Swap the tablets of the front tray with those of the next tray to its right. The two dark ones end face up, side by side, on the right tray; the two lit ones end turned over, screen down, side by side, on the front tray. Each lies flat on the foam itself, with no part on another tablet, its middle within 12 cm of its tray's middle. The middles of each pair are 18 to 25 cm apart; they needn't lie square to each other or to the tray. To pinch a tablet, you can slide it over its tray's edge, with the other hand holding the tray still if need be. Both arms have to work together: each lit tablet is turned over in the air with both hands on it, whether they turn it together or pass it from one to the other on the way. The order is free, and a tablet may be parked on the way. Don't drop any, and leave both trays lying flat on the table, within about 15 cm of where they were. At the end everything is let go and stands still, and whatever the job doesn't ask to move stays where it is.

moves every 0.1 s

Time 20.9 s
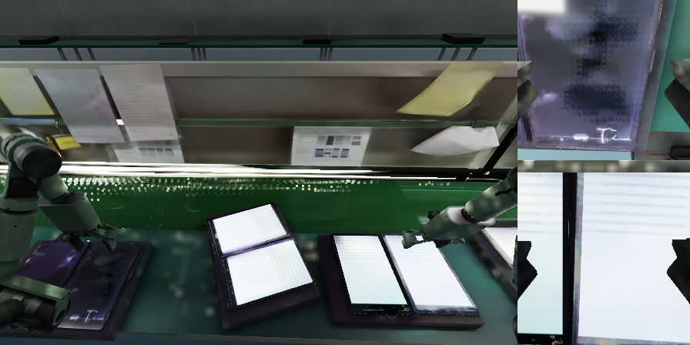C540 R611651353498596528600501503077e632634292 L387651349501600500600499503076e371627304 E500539

B512490500
B508494500
B504497500
hold
hold
hold
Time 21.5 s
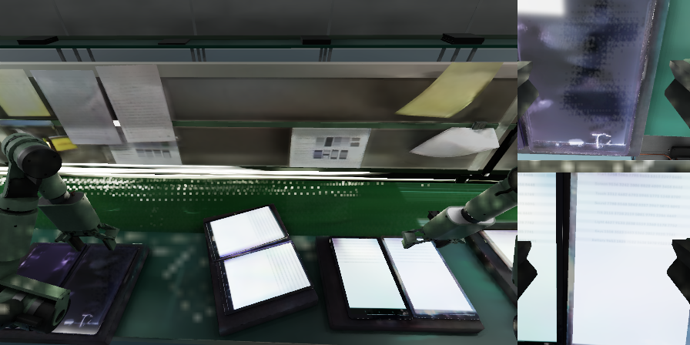C538 R612650354498596528600501503077e632633293 L388650350501600500600499503076e372626306 E502541

E615604
E615604
E568557
E516512
hold
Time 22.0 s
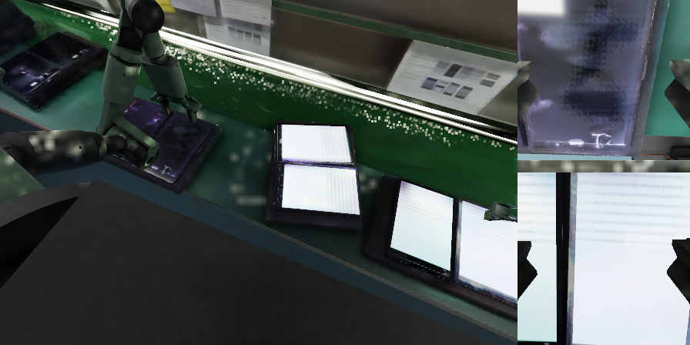C560 R645646299509596527593501463077e641629236 L438645384501600500593499463076e407621351 E523560

hold
L506500502e502499501
L522501506501502499500e508496506
L543503510501504499500e516491511
L562504513501505499500e524486516
L576505513502506499500e530481518
